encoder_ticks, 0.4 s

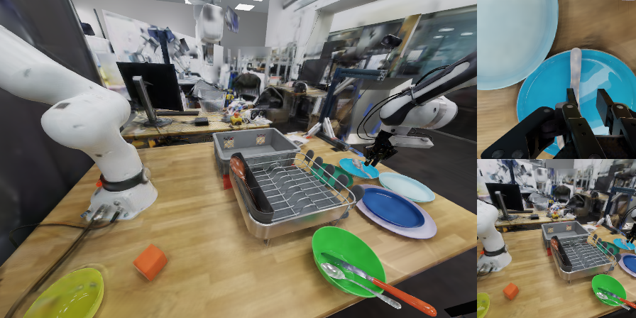R joints -11 52 -9 -89 15 141 -10, 658 -232 71, 3 1 -100, 34 94 2, 28. Camera 272 552 469, 80 -25 -55, -28 -96 2
1917,2635,1940,1032,2214,3656,1936,28

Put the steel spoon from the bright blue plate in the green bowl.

1914,2717,1937,1123,2200,3625,1926,27
